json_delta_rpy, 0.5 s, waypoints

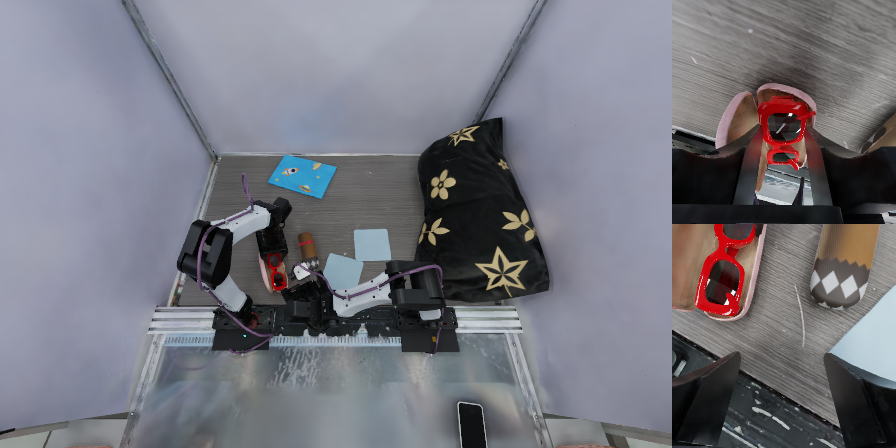R 86 102 44, 72 40 -57, 49 -87 0, 89. L 205 224 38, -5 18 -98, 30 -93 -19, 45. Camera -179 -15 954, 50 1 -87, 0 -100 -1

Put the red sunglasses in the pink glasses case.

{"right": {"position": {"x": 0.0, "y": -0.2, "z": -0.2}, "rotation": {"roll": -0.1, "pitch": 0.0, "yaw": 0.0}}, "left": {"position": {"x": 4.7, "y": -6.4, "z": -0.8}, "rotation": {"roll": 10.2, "pitch": 2.6, "yaw": -0.9}, "grip": 0.33}}
